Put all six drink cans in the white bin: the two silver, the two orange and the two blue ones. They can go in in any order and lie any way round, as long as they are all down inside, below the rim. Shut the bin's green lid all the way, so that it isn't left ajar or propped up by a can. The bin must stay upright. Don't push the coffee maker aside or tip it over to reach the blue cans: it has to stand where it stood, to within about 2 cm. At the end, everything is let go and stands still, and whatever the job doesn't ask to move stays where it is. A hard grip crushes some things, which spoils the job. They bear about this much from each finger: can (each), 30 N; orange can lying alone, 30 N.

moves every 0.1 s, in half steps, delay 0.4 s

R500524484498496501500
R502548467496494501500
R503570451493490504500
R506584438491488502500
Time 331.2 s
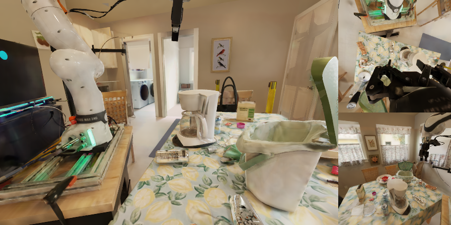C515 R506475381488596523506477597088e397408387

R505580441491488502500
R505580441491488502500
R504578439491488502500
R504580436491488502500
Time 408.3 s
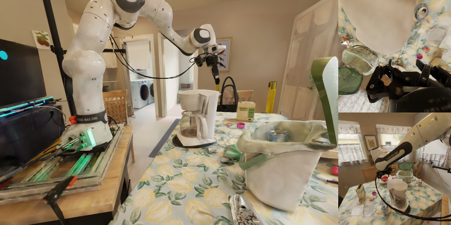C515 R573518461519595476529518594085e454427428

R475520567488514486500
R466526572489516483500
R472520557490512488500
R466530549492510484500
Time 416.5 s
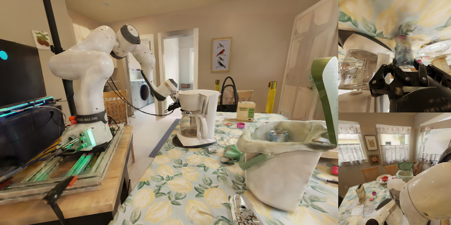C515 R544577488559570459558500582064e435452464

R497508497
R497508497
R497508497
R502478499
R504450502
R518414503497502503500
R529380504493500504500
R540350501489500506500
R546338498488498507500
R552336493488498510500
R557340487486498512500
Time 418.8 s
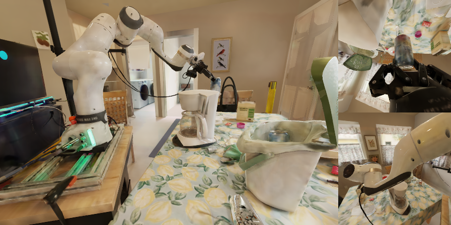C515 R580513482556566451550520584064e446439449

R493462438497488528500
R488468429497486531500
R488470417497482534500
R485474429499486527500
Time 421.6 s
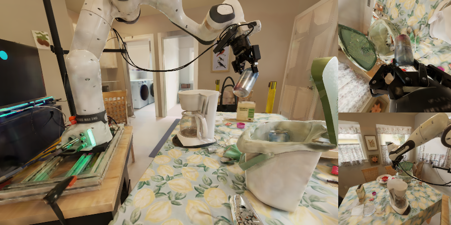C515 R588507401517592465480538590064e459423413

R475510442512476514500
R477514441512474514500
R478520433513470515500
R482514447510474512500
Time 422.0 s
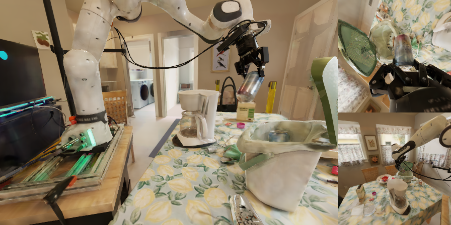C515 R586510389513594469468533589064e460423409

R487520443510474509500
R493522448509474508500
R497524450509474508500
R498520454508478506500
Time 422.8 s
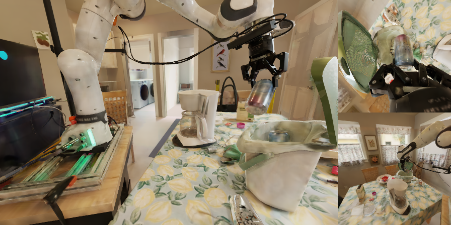C515 R583518369506597477448522582064e464425401

R514502491504490499500
R512500490504490499500
R512498490504490499500
R512498490504490499500
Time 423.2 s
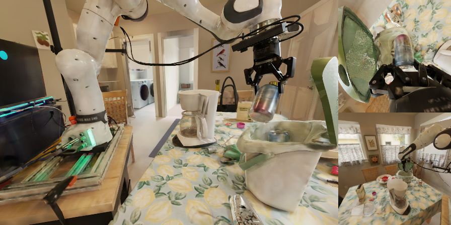C515 R583522363505598479443520580064e466427398

R511496494504492499500
R509494498503492500500
R507490502502494499500
R505488506502494499500
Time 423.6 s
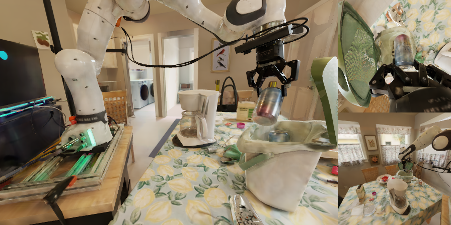C515 R584523361505598479442519579064e468428398

R505486506503494497500
R504486505503494497500
R501488504
R498490504
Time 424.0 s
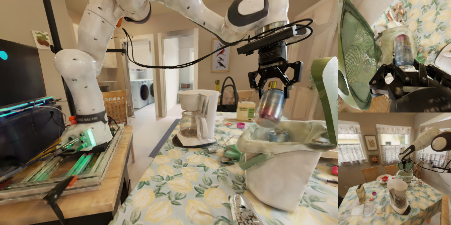C515 R585525359505598480441519578064e469429397

R497492503
R495494504
R494496502
R494498502
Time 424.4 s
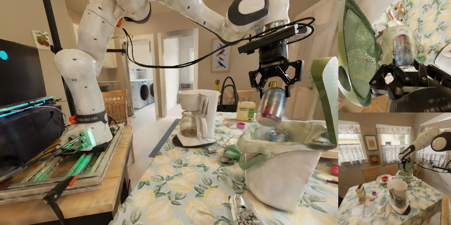C515 R586524360506598480440519577064e469429397

R494500502
R493502501
R493504501
R493504501
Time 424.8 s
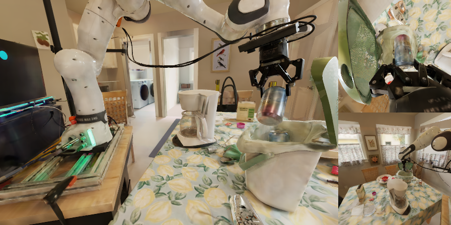C515 R586523360506598481439519577064e468429397

R496502501
hold
hold
hold
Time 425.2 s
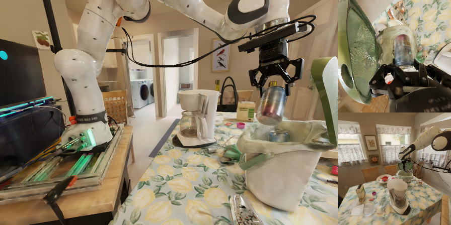C515 R586523360506598481439519577064e468428397

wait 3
R506524492501500502500
R511548485503498503500
R515576477505498503500
R518596469505498503500
R520604465504500505500
R522604466504500505500
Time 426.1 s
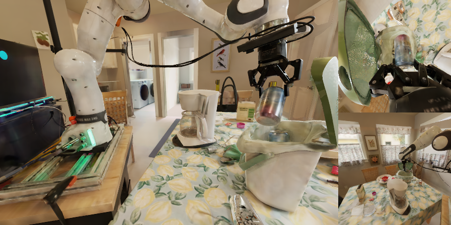C515 R585523360506598482439518577064e468429396

R524594472
R528582477
R529570479501500502500
R529564481
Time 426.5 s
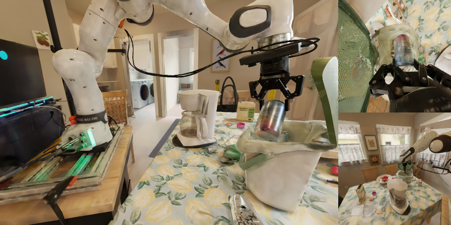C515 R585535357504599485438514578064e472432395

R526556484
R521552485
R518546487
R518542490
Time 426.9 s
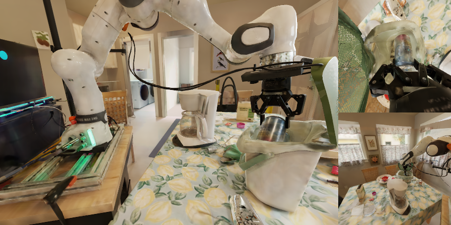C515 R585547354503599487439512578064e476438393

R516538492
R515536493
R515528493
R515520493
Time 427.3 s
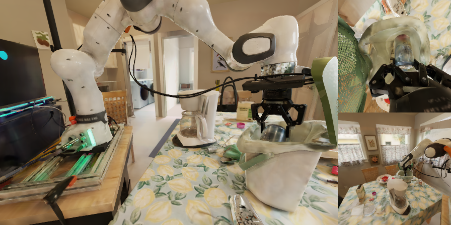C515 R586554353502599487439512578064e479441392

R513514494
R513510494
R513510494500500500507
R512508495500500500507
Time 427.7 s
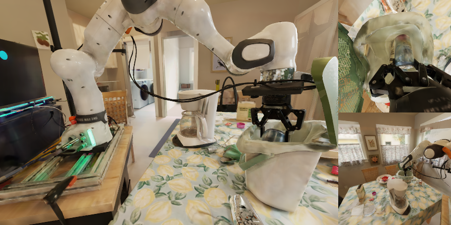C515 R586557353502599487439512578064e480443392

R507506496500500500505
R504502499
hold
R497498503
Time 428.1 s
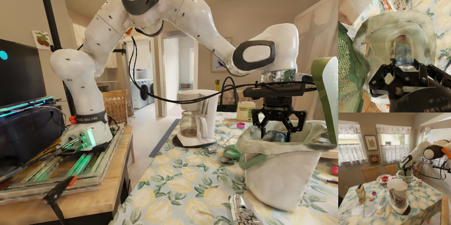C515 R587558352503599487439512578068e481444392

R496496501
R494498502
R494498502
R494498502
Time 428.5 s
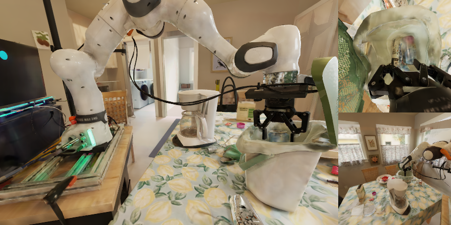C515 R588559352503599487439512578071e482445392

R494498502
R494498502
R491482505
R489466506
R490444513500500500506
R488428520500500500506
R490412532499498498500
R490404542495498497500
R494402555493498495500
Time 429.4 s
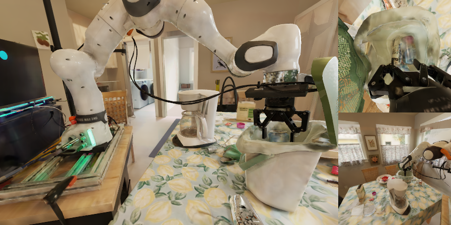C515 R588558352503599487439512578071e481444392

R494404562492500494500
R496414564492502494500
R496422561492502494500
R490448535492502496500
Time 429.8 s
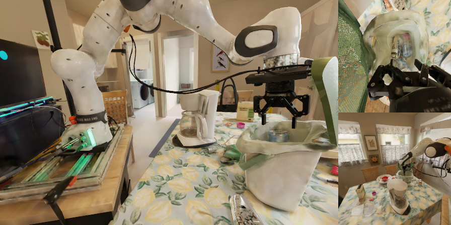C515 R590546357505599489438512577077e478439393

R485472513492504499500
R481490493492504499500
R482500484491506502500
R482500484493506501500
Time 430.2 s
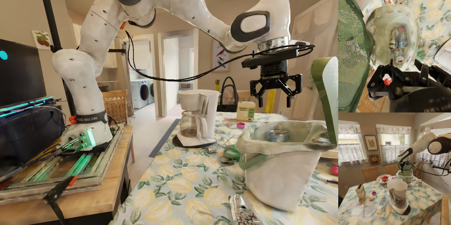C515 R593533368510599489437515576077e473434396

R484498487493504501500
R488496492494504499500
R493494498
R498496501
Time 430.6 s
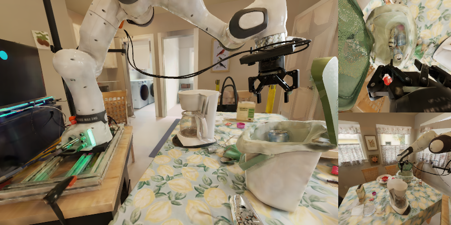C515 R592531370510599489437515576077e472432397

hold
R504500499
R505502496
R503502497
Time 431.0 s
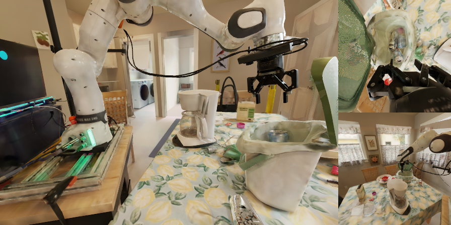C515 R590530369509599486438517577077e471432398

hold
hold
hold
R483506483502490499508
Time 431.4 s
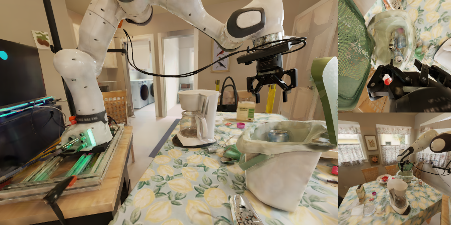C515 R590530369510598486439517577077e471431398

R464512463502482496508
R443516444505476496506
R427514434506472495500
R427508444507474496500
R426506452509472495500
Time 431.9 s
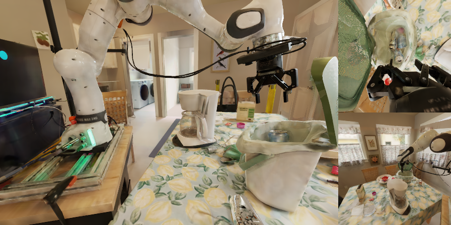C515 R590531368511598485438518576082e470430397

R427508459512472495500
R427510459513472494500
R447506474512480495500
R448506468511480494500
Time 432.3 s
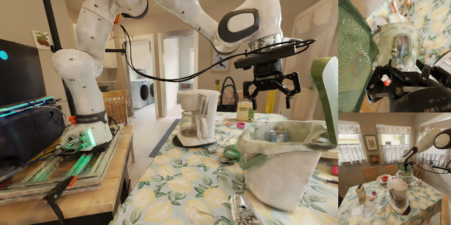C515 R582534356514598486430520569085e465426393

R448506465511480494500
R441510458511476494500
R455506467509482495500
R455506465510484497500
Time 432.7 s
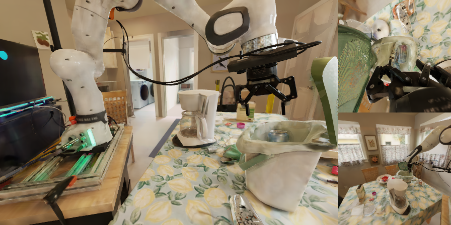C515 R572536348516598490423519561085e460422389

R454508463510482497500
R449514454510480497500
R462510464510486497500
R464516463510486497500
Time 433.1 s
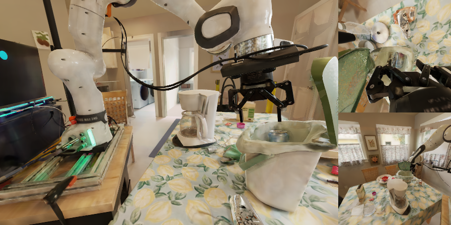C515 R563538341518598494418518555085e456419385

R465524461510484497500
R460534455510480497500
R462550451510478497500
R469564453509476495500
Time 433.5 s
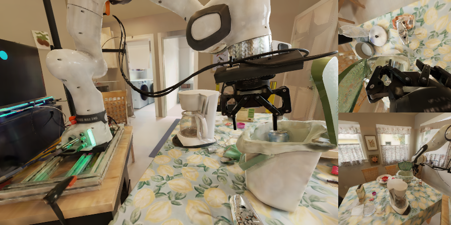C515 R555541333517598498415516550085e454419382

R477578457509474495500
R489590465508474494500
R497598471506474492500
R504602473505472491500
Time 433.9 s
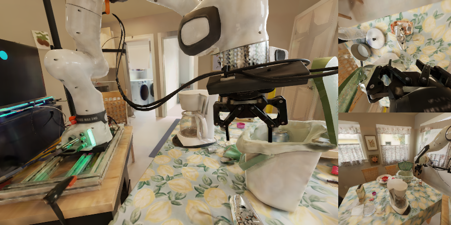C515 R547545326517599503411514543085e453419378

R512574483504480492500
R518574485504482489500
R525568487504482489500
R531570487504484489500
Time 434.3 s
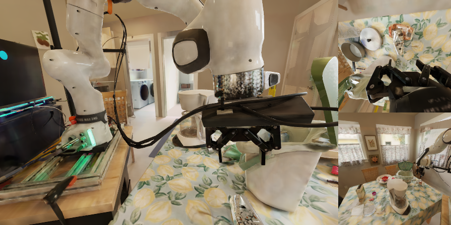C515 R542557321517598508406514532085e456423373

R530564486504486489500
R531558487505490491500
R534550490504492492500
R535542492504494492500
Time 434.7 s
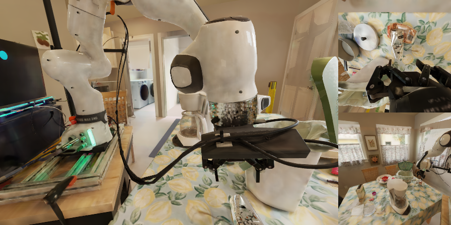C515 R540568319518598510404515523085e460427368

R535534495504496492500
R532530494504496492500
R530528493504498492500
R530528493504498492500
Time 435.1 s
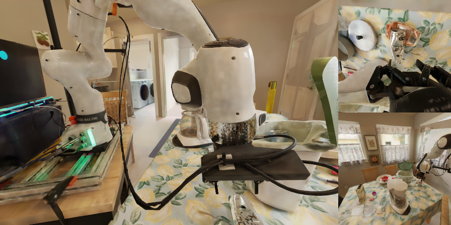C515 R540576319519598511403517519085e463432365

R530528493505498493500
R528524493505498493500
R528518493505498493500
R528514493505498493500
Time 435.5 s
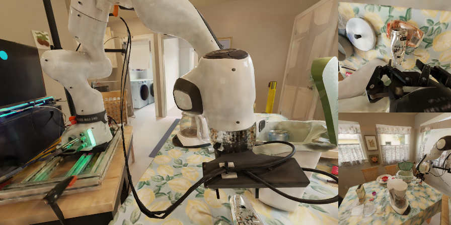C515 R541579319519598511403517517085e465434363

R526510494504500492500
R526508494504500492500
R525508495505500493500
R520508493503500495500
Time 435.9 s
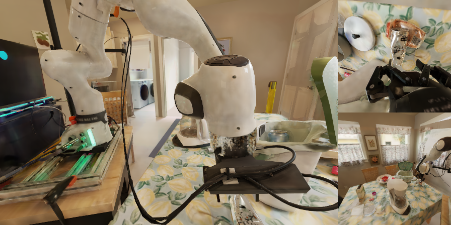C515 R541582319519598511403517516085e466436362

R515506496
R509504498
hold
hold
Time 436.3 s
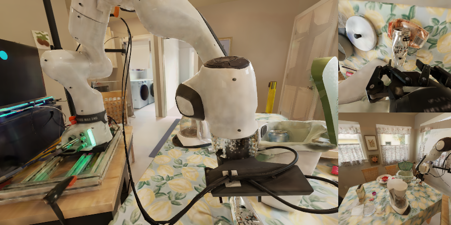C515 R543582318521597512403519516085e466436361

R498498504
R495496504
R495496504
R495498504
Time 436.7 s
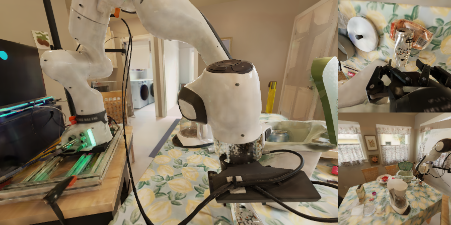C515 R545583318523597512404520516085e467438360

R495498504
R495498504
R495498504
R495498504
R497496503
R496496501
R496496501
R496496501
R496496501
R496496501
R497496500
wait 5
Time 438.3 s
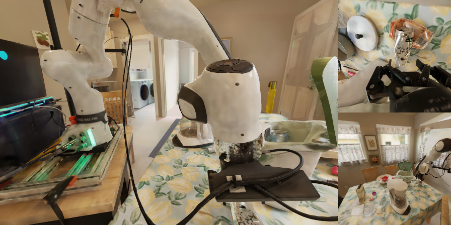C515 R544583318523597513403520516085e467438360

R506520498500498500500
R513536500
R516552500
R521564501500496500500
R527566498
R533564496
R534548490
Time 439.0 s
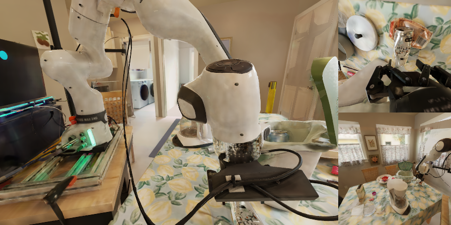C515 R544583319522597513403520516085e467438360

R534544490496498495500
R532540489496500495500
R531534490496500495500
R528536490496500495500e511536475
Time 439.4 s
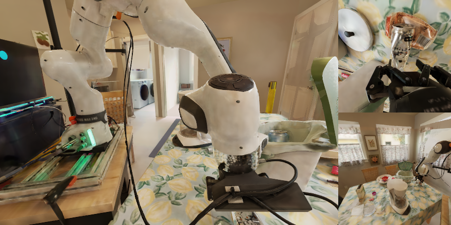C515 R544590320520597515403518515085e470442359

R525536492495500494500e508534475
R522538492496500495500
R519536489495500497500
R519530489495498497500
